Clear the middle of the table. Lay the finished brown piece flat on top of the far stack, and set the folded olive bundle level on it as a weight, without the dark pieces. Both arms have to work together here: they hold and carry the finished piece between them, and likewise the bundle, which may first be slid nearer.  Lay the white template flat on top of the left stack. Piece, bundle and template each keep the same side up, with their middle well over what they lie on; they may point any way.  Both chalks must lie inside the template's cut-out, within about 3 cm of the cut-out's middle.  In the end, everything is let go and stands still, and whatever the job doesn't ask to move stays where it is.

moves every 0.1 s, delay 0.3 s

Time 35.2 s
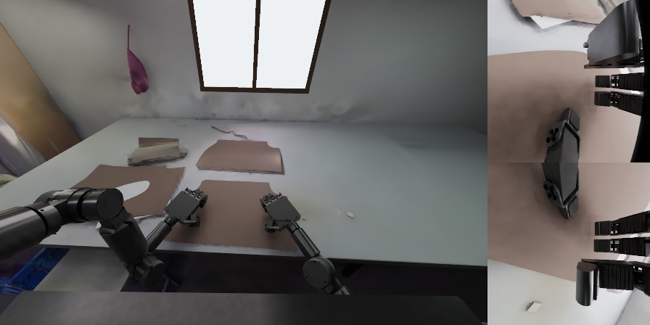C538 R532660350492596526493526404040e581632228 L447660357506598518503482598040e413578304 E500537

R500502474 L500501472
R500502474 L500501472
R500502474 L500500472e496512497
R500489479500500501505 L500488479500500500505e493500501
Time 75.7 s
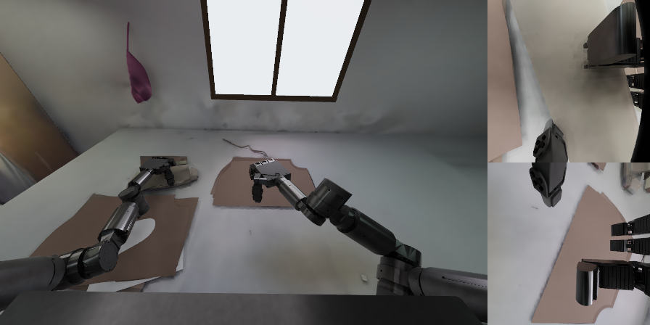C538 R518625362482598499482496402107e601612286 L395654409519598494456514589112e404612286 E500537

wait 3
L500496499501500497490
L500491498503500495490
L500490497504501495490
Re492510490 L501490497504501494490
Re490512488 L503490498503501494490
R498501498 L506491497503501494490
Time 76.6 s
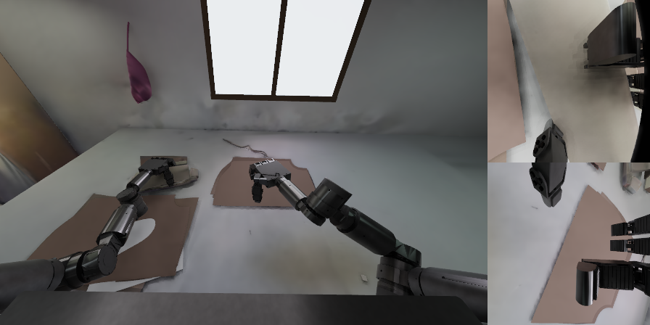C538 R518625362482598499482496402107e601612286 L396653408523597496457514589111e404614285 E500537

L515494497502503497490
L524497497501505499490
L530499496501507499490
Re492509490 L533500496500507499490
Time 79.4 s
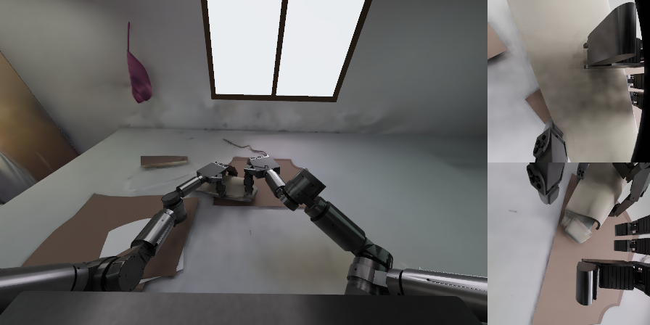C538 R514628375484599497468492406119e581611284 L477650389524595482517514598110e425612279 E500537

R500510500 L502506500500500504490
R500503500
hold
hold
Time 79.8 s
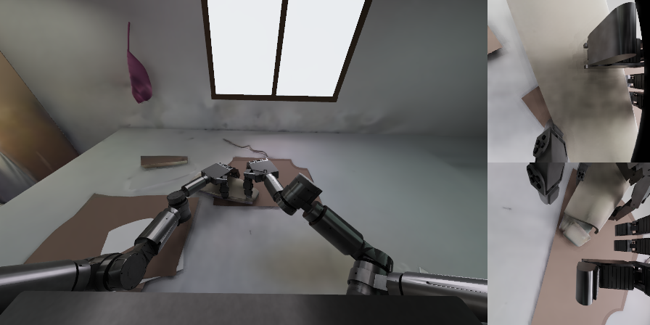C538 R513634375483599497468492406119e581613282 L479653389515597483516515598110e427610280 E500537

hold
hold
hold
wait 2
R500510501
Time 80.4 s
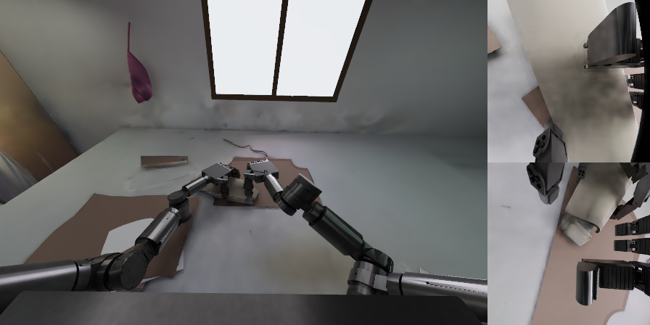C538 R514634375484599497468492406119e581613282 L480653389514598483516514598110e428610280 E500537

R499520503
R499522503
R500521503
R500522503
R499522503
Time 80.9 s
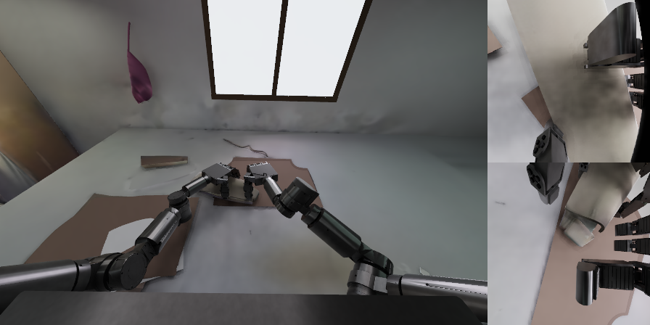C538 R513640376484599497468492406119e581614281 L480653389514598483516514598110e428610280 E500537

R499521503
R499521503
R500512501500501499477
R500503500500501499477
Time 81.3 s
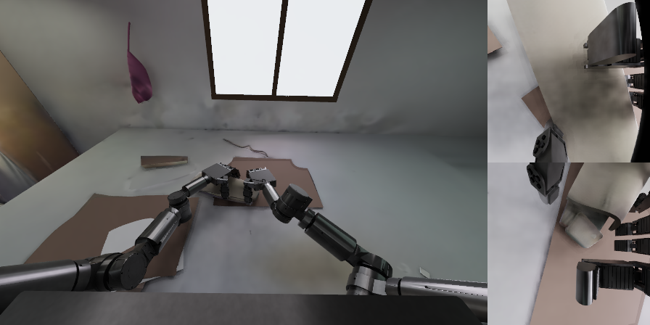C538 R513649378484599497468492406119e579615279 L480653389514598483516514598110e428610280 E500537

R500500500500500500506
hold
hold
hold
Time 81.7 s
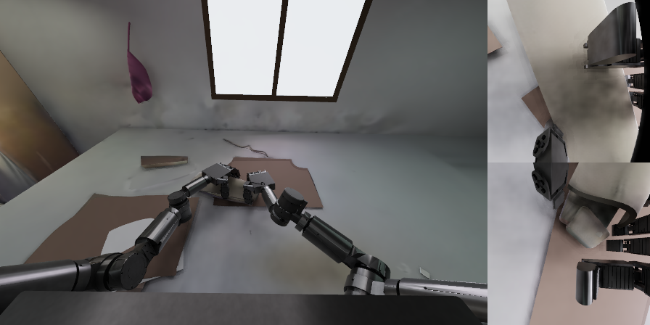C538 R513653378485599498467493406097e578615278 L480653389514598483516514598110e428610280 E500537

hold
R500500500500500500475
R500500500500500500475
R500500500500500500505
hold
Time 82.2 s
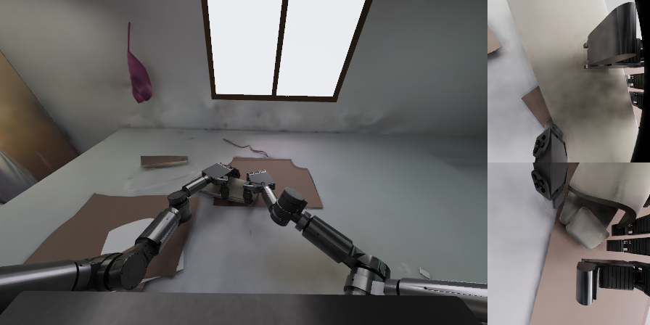C538 R513653378485599498467493406089e578615278 L480653389514598483516514598110e428610280 E500537

hold
hold
hold
R500500500500500500477
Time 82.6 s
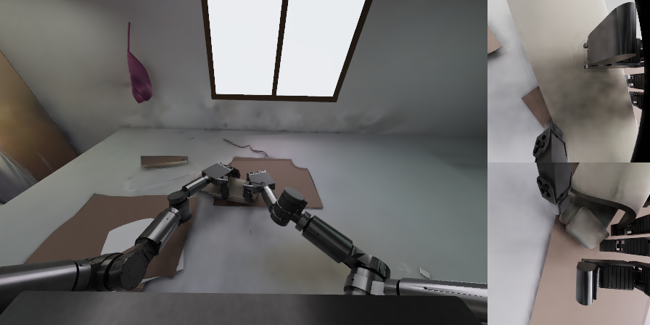C538 R513653378485599498467493406077e578615278 L480653389514598483516514598110e428610280 E500537

R500500500500500500477
R500501500500500500484
R500500500500500500485
R500500500500500500485
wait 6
R500492500 L500492500
R500484500 L500484500
R499482500500500501520 L500483500501500502490
R499482501 L499483501
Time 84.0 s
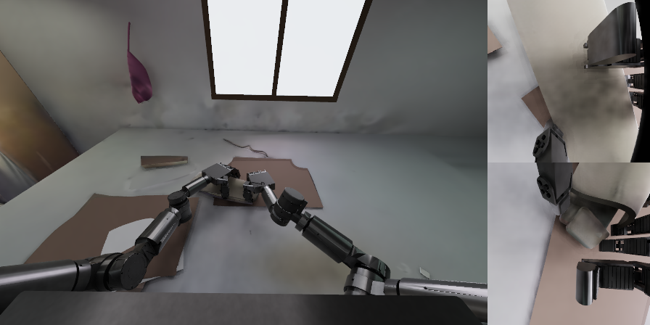C538 R513652378485599498467493406055e578615279 L479653389514598483516515598110e427610280 E500537

R498484505500499501500 L497483505501499501490
R496485508500498501500 L496484507501498501490
R494486514500496501500 L495485511500497501490
R493488519500495501500 L493486515500496501490
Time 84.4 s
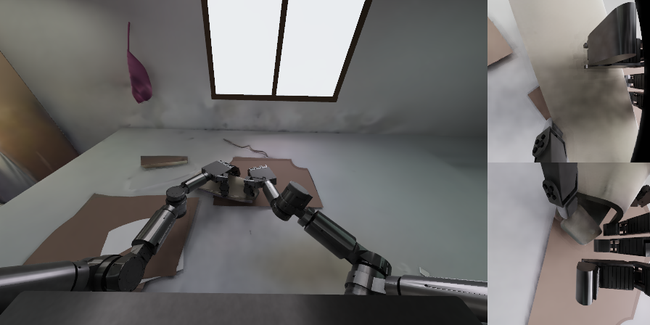C538 R514645379485599498467493406050e579613281 L480647388512598482516516597110e426611280 E500537

R493488521500495501500 L491486517501495501490
R492489522500495501500 L491487518501495500490
R495494512 L496492511500497500462
R498498502 L499497503500499500468
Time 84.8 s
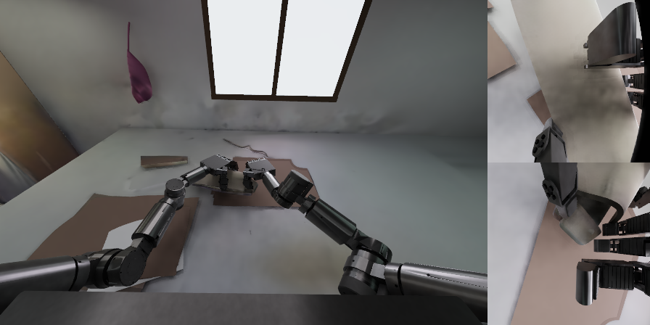C538 R512639386484599497473493404050e579607287 L477642393511598483511516598110e427608282 E500537

R500500500 L500499500500500500470
L500499500500500499470
L500499500500500499470
hold
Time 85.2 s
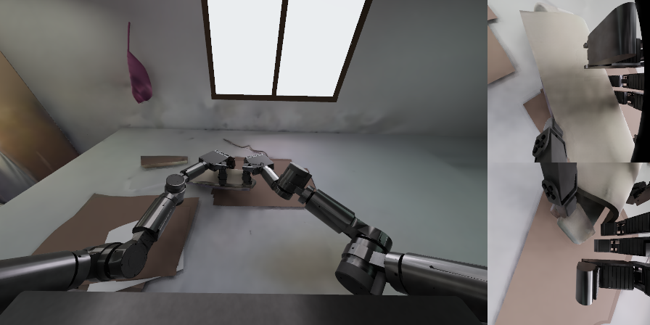C538 R510637390483599497476493403050e579602291 L475639397511598484507515599101e427605285 E500537

hold
R499509500 L500508500
R499517500 L500517500
R500520500 L500519500
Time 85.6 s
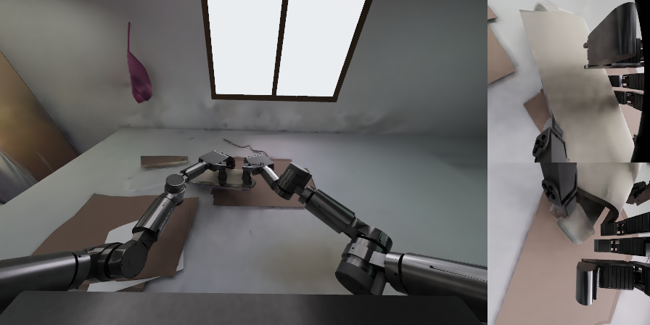C538 R510637390483599497476493403050e579602291 L475639397512598484508515599101e427605285 E500537

R500520500 L501519500
R500516499500500500510 L501517500
R500512500500500500510 L501514500
R499510500500500500521 L500512499500500500494
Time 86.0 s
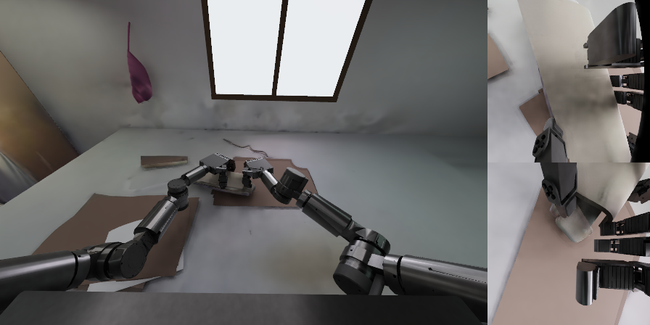C538 R511644391484599497476493403050e577603289 L476644397512598485508514599101e427605285 E500537

R499508499500500500518 L500510499500500500491
R500507499500500500526 L500509499500500500505
R500507500500500500521 L500510499
R500505500500500500525 L500508499499500500513
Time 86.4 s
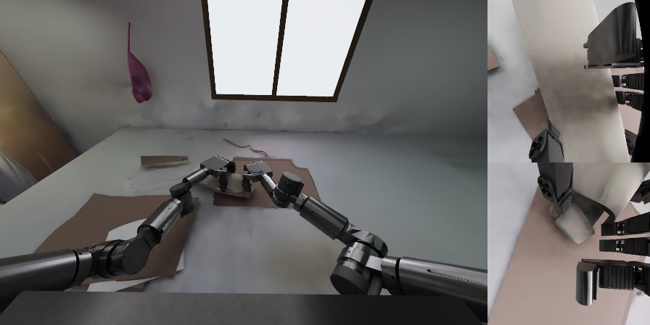C538 R510649391483599497476493403068e575603288 L476648398513598486508513599108e429603286 E500537

R500503500500500499520 L500505498499499499510
R500503500500500500525 L499505499500499500520
R500503500500500500519 L500505499499500500515
R501502500500500499508 L500503499
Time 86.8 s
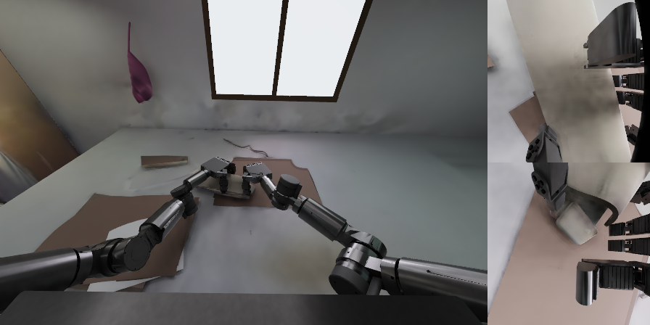C538 R510651391483599497476493403097e574604287 L476650398513598486508513599115e430602286 E500537

Re504499503 L499502499
hold
hold
hold
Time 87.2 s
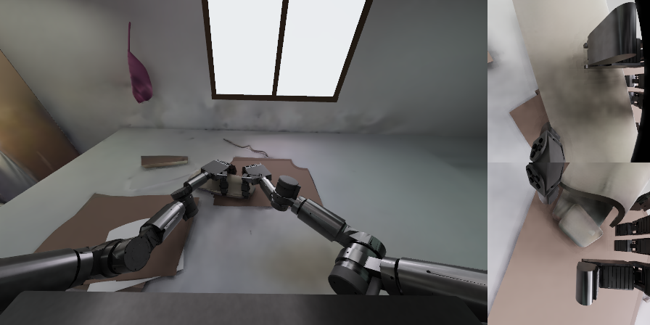C538 R509652390482598497476492403120e574603287 L476654397513598484507515599123e430602286 E500537

hold
hold
hold
R496502502 L495501502
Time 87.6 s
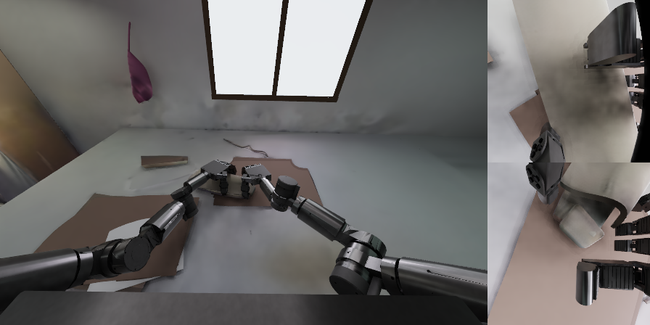C538 R509652390483598497476492403120e574603288 L476653397514598484507515599123e430602286 E500537

R491505504 L490502504
R490505504 L489503504
R490504505 L489503504
R494501503501499499479 L493502502500500500481
R499497503502499497479 L498500501501500501481
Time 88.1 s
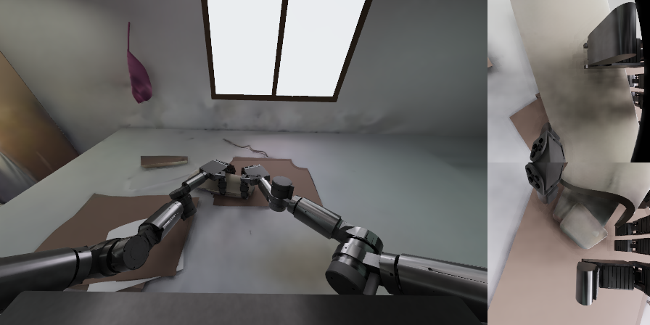C538 R507655391482598496475491403122e570599289 L473654398513598484508515599124e429602287 E500537

R500499501500500500505
hold
hold
hold
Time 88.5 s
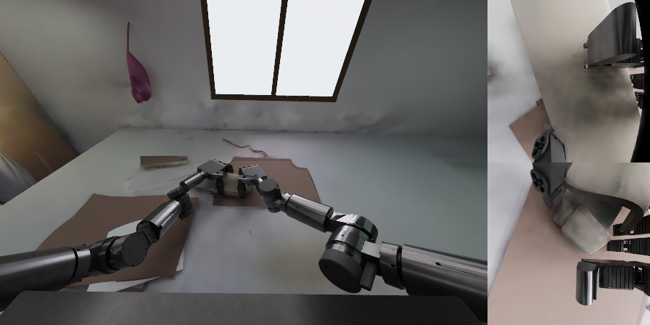C538 R505655391482598496477492403103e565590291 L471654399513598485507514599116e427602288 E500537

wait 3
R500500501500500500479 L499500500500500500477
R500501500500500500479 L500500500500500500477
L500500500500500500477
hold
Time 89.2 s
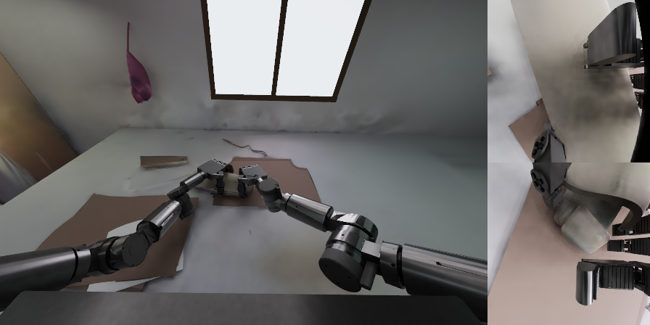C538 R505655391482598496477492403098e565590291 L471654399513598485507514599115e427602288 E500537

hold
R500500501500500500477
R500500500500500500477
R499501500500501500477
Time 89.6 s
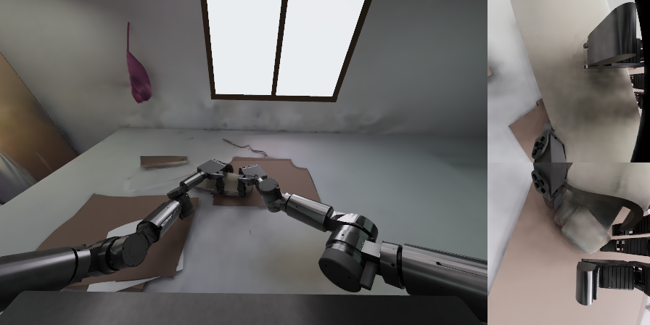C538 R504655391482598496477492403093e565590291 L471654399513598485507514599115e427602288 E500537

hold
hold
hold
hold
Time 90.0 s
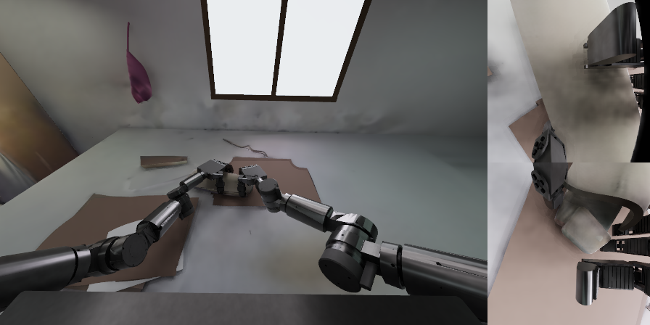C538 R504655391482598496476492403093e564590291 L471654399513598485507514599115e427602288 E500537

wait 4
R500496500 L500496500
R500492500 L500492500
R500490500 L500490500
R501490500 L501490500
R503489501 L503490500
R505490501 L504489500
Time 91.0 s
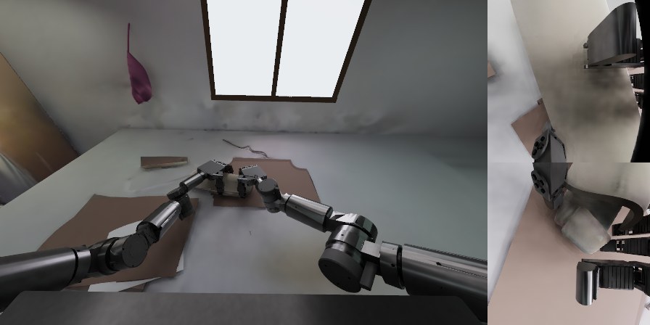C538 R504655391482598496476492403093e564589291 L471655398513598484507515599115e427602288 E500537

R507490501 L506489500
R508490501500499500490 L508489500
R509490501 L510488501499499499490
R510490501e528533496 L510487501e506505494
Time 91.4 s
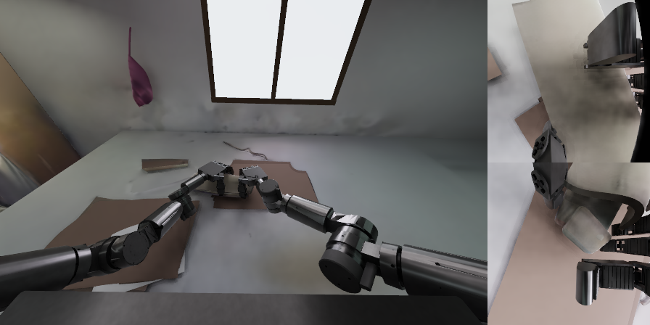C538 R505656391481598496476491403092e566592291 L472657398512598484507515599115e429601288 E500537

R508491499e526525501 L509489500500499499490e506512491
R507495498499500502490 L507494500
R505498500 L505497499
hold
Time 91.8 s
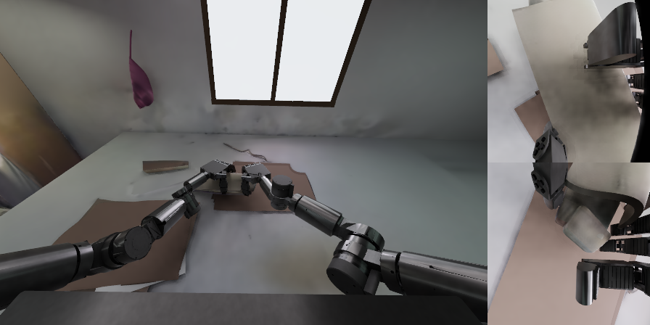C538 R509652393483598498477494403091e573599290 L475655399514598483505516599115e431598289 E500537

hold
hold
hold
R501499500500500502490 L500496500501500502490
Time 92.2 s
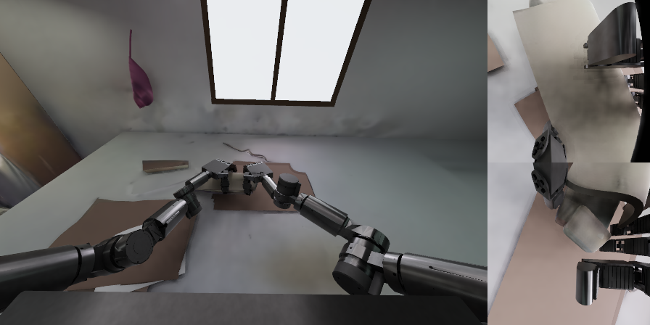C538 R511651392482598497478493403091e577602290 L476653398513598484505516599115e432599288 E500537

R501496499501500504490 L501491500501500504490
R501496499501500504490 L501491500502500505490
R502497499501500504490 L500491500502500505490
L500495499
L500500500
hold
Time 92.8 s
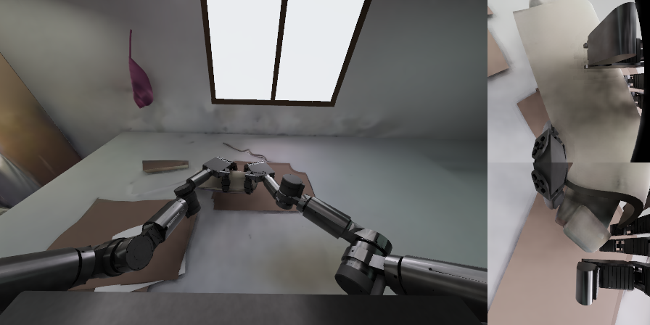C538 R511649392477597499478494403091e579604289 L477649398508599486504514599115e432601286 E500537

hold
hold
hold
B500496500
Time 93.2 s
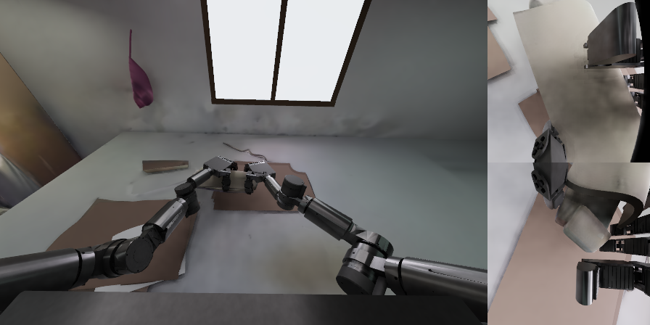C538 R512649392475597499478493403091e580605289 L477649398507599486504514599115e432601286 E500537

B500491500
B499486501
B499482500
B499480500
B498480500
B498480500
B498480500
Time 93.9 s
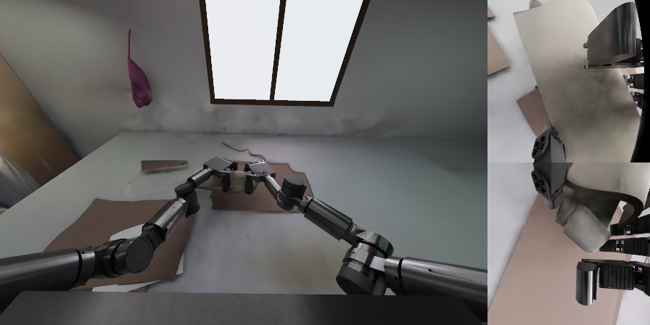C538 R512649392475597499478493403091e580605289 L477649398506599486504514599115e432601286 E500537

B497480500
B497480500
B497480500
B497480500
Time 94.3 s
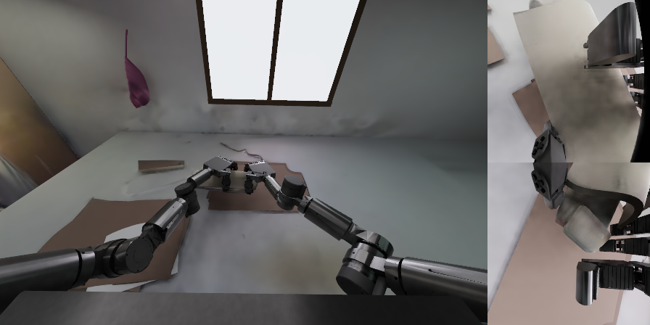C538 R512649392475597499478493403091e580605289 L477649398506599486504514599115e432601286 E500537

B497480500
B497480500
B498480500
B498480500
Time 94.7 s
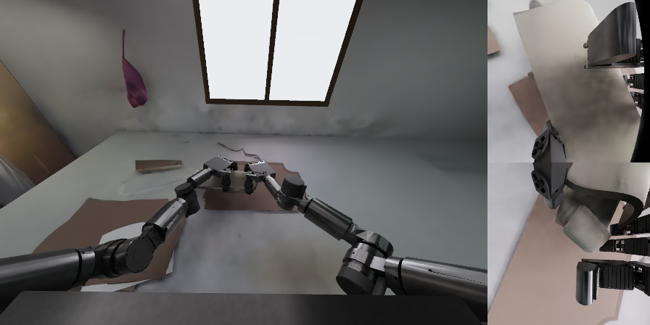C538 R512649392475597499478493403091e580605289 L477649398506599486504514599114e432601286 E500537

B498480500
B497480500
B497480500
B497480500
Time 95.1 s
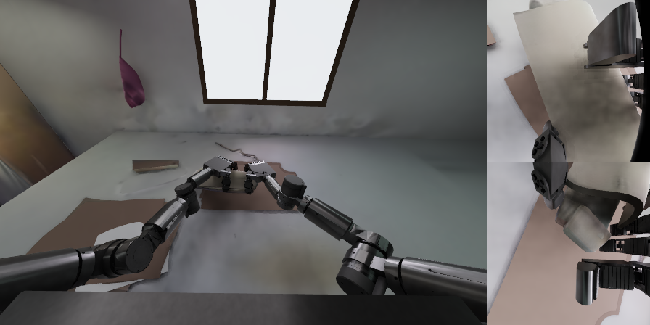C538 R512649392475597499478493403091e580605289 L477649398506599486504514599114e432601286 E500537

B497481500
B497481500
B497481500
B497480500
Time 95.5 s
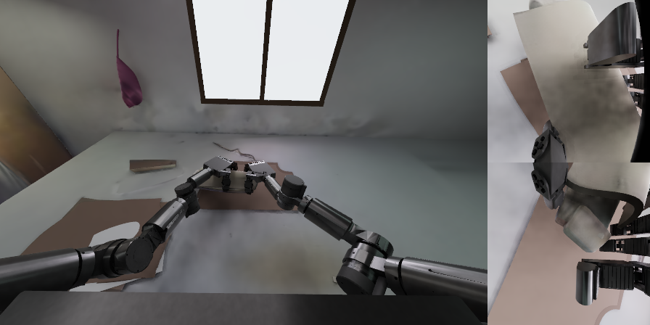C538 R512649392475597499478493403091e580605289 L477649398506599486504514599114e432601286 E500537

B497480500
B497480500
B498480500
B498480500
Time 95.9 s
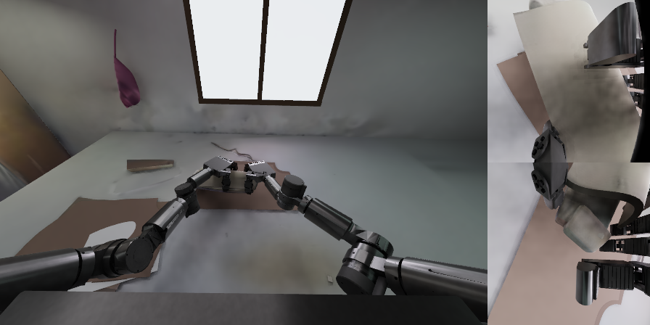C538 R512649392475597499478493403091e580605289 L477649398506599486504514599114e432601286 E500537

B498480500
B497480500
B497480500
B497480500
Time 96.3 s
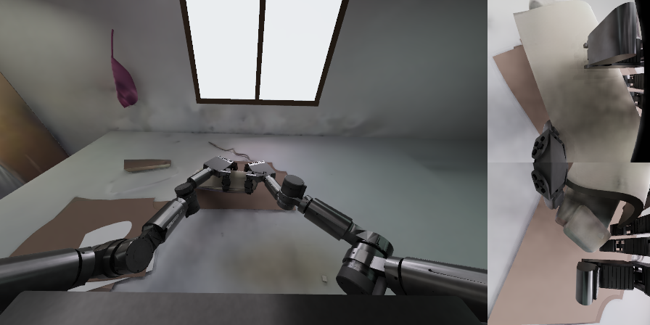C538 R512649392475597499478493403091e580605289 L477649398506599486504514599114e432601286 E500537

B497485500
B498490500
B498495500
hold
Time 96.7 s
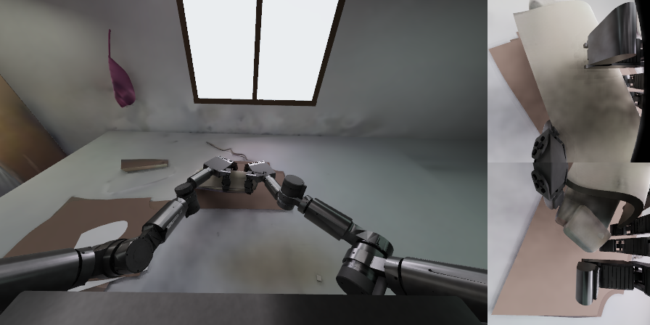C538 R512649392475597499478493403091e579605289 L477649398506599486504514599114e432601286 E500537

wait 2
R500509500 L501508500
R502517500 L502516499
R502519499501499499490 L503518498
R502519499 L503518499
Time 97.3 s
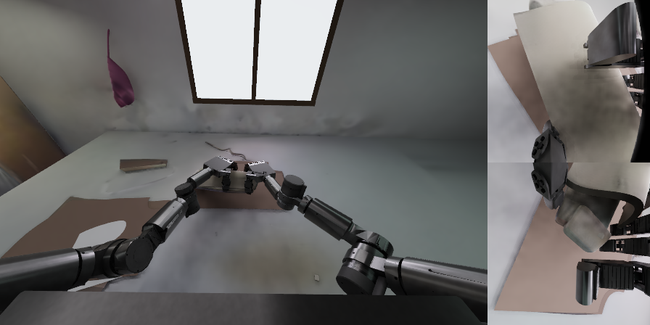C538 R512650392475597499478493403091e579605288 L477650398506599486505513599114e433601286 E500537

R502516500 L503516499
R502513500500500497490 L503514500
R501511500500500496490 L501512500500500498490
R499509501 L501507501499499495490e497507503
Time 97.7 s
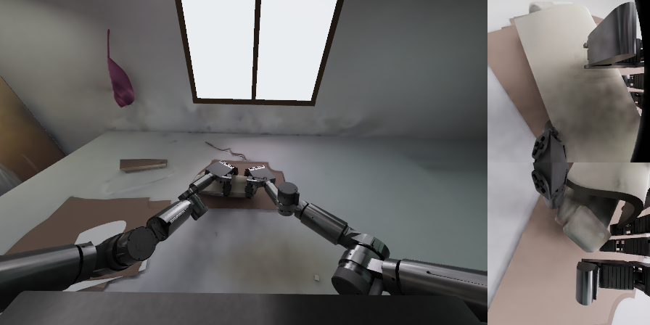C538 R512658392474597499479493403090e576605287 L478658398505599486505513599114e434596289 E500537

R499506501499500497490 L499511501499500496490
R498504500498500495490 L498512500499500496490
R497502500 L499506500
L499503500
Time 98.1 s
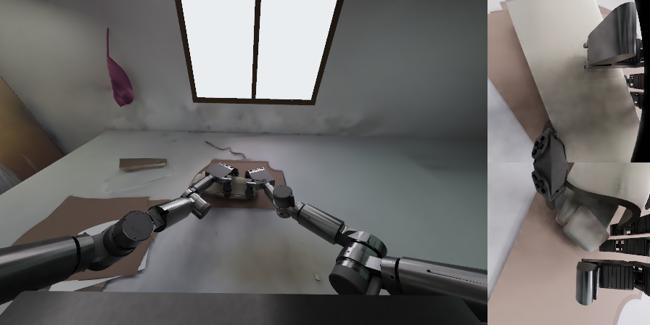C538 R513661392479598499478494403089e574603287 L479660398509599486505514599114e433590293 E500537

L499502500
hold
hold
hold
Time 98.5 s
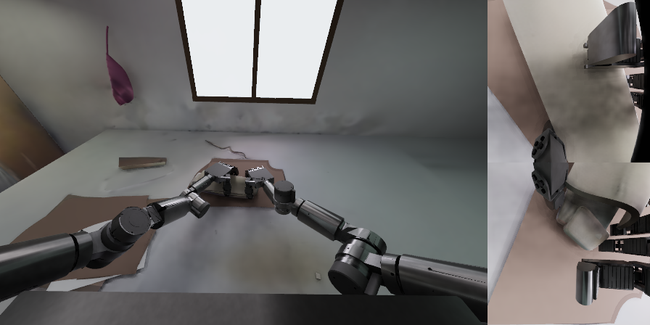C538 R514659392484599498478494403088e574602289 L479658398514598486506514599113e431589295 E500537

L499502500
hold
hold
hold
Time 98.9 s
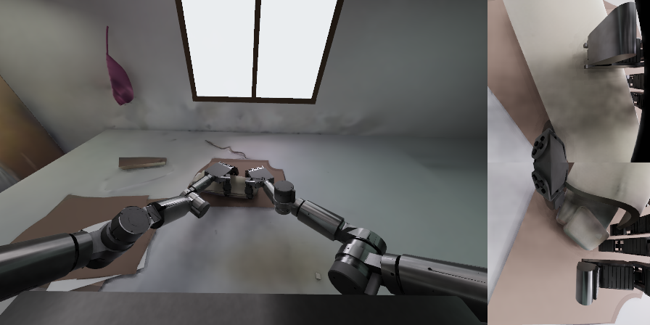C538 R514659392484599498477494403088e574602289 L479658398514598486506514599113e431589295 E500537

hold
L499502500
hold
hold
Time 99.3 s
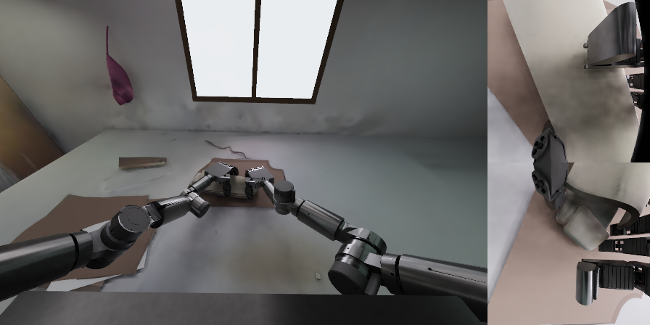C538 R514659392484599498477494403088e574602289 L479658399514598486506514599113e431589296 E500537

Le501505497
hold
L500502499e497499502
Le497498503
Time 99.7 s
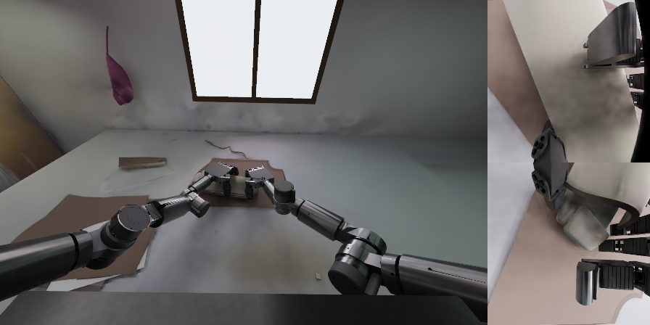C538 R514659392484599498477494403088e574602289 L479658399514598486506514599113e431588296 E500537

R500501500500500500514 L499502500
R500500500500500500505 L499502500
R500500500500500500505
L499502499
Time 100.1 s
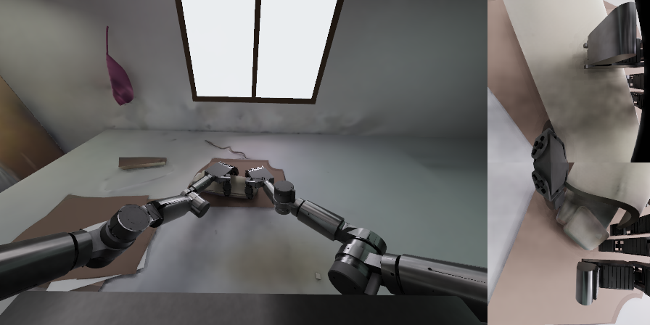C538 R513659392484599498477494403088e574602289 L479658399514598486506514599113e430588296 E500537

L499502499
L499502499
R501501500500500500529 L500502500500500500514
R501501500500500500529 L500502500500500500510
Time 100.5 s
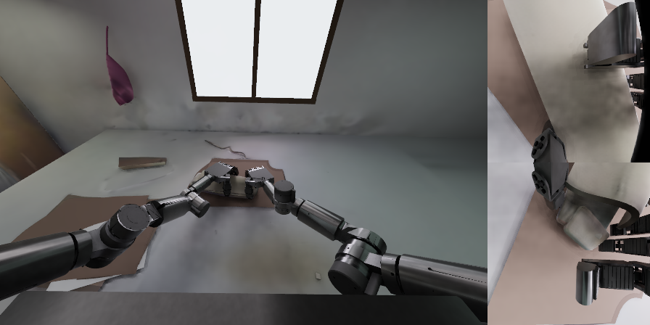C538 R513659392484599497477494403088e574602289 L479658399514598486506514599113e430588296 E500537

R503499499500500500518 L500502499499500501518
R505500498500500500511 L499502498499500501515
R506501498500500500511 L499502498500500500506
R507499498500500499508
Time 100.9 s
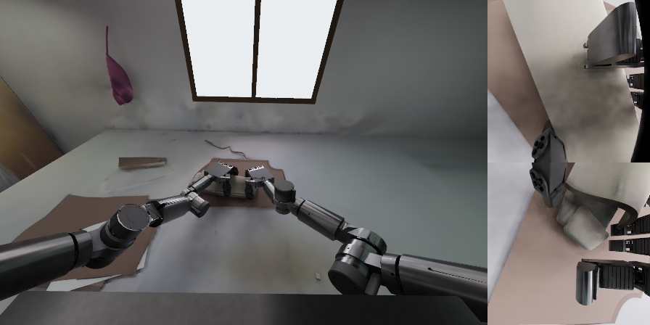C538 R513658392483599498477494403107e574602289 L479658399513598486505514599116e430588296 E500537

R504499498e510507500
Re506504501
hold
hold
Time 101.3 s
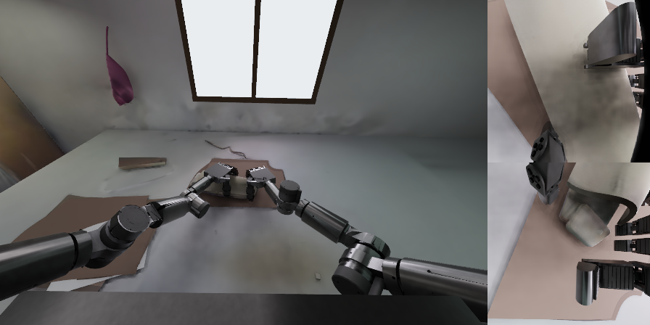C538 R515659391483599497478494403119e577605288 L478659398513598486505514599122e430589296 E500537

hold
R505495502 L503494497
R509490504 L505489495
R507482503 L500480498
